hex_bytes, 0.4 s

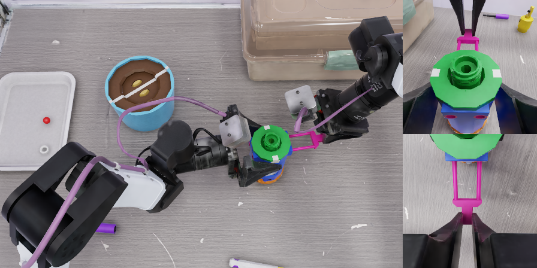R 203 730 336, -51 85 -9, -17 0 98, 14. L 102 748 319, 98 0 18, 18 -1 -98, 70. Camera 856, -3 90 42, 100 4 0

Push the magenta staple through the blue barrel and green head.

8B8801870800800800FFF8008008008008008005C8
